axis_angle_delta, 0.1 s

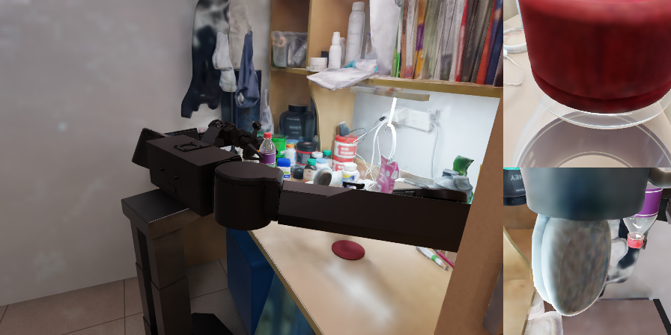R 561 -121 136, 32 94 11, -95 32 0, 90. L 574 200 169, 16 -94 -29, -99 -17 0, 99. Base. Camera -250 -631 540, 62 70 -34, 75 -66 0

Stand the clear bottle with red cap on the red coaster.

right position: 0.0 0.0 0.0; gripper: 9.1
left gripper: 9.7
base: 0.0 0.0 0.0
